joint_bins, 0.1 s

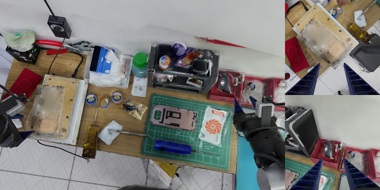R joints 10 -38 -3 -124 -40 39 -92, 429 -288 125, 86 23 -45, 26 -96 0, 49. L joints -46 128 -74 -128 128 28 142, 256 370 172, 30 -30 -91, -71 -70 0, 57. Camera 168 9 961, 27 3 -96, 13 -99 0

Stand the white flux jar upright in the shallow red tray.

126 130 129 124 133 135 131 123 128 128 128 128 128 128 128 142
